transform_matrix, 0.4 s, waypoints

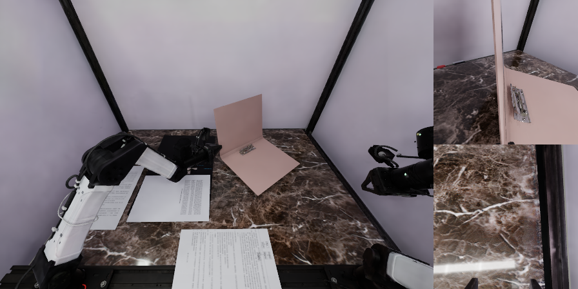R 198 -468 168, 41 -3 -91, -9 -100 0, 38. L 474 -6 93, 59 -80 -7, -76 -59 26, 4. Camera -87 1 582, 76 0 -64, 0 -100 -1
right matrix: 0.908 -0.087 0.410 0.198 -0.081 -0.996 -0.033 -0.468 0.411 -0.003 -0.912 0.168; gripper: 0.038
left matrix: 0.247 -0.765 0.595 0.474 0.104 -0.590 -0.801 -0.006 0.963 0.260 -0.066 0.093; gripper: 0.004

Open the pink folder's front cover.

left matrix: 0.507 -0.853 0.124 0.477 0.007 -0.139 -0.990 -0.032 0.862 0.503 -0.065 0.067; gripper: 0.000
